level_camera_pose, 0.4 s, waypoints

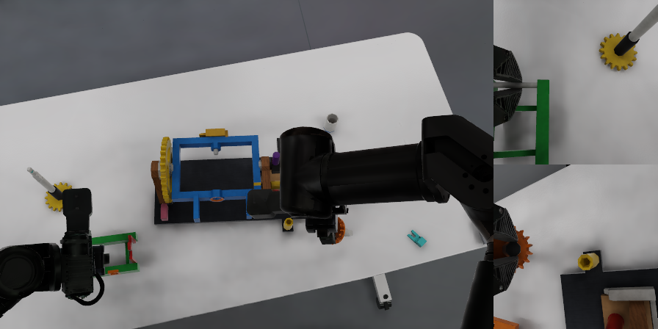R 174 1028 261, 26 97 0, 6 -1 100, 18. L -330 1040 200, -24 94 22, 97 21 13, 7. Camera 1099, 0 93 37, 100 0 0
R544757315526597500506499600018 L417760300476594522597521513007

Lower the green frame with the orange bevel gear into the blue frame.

R541753313515598510498490599003 L419746302476594523597521513000
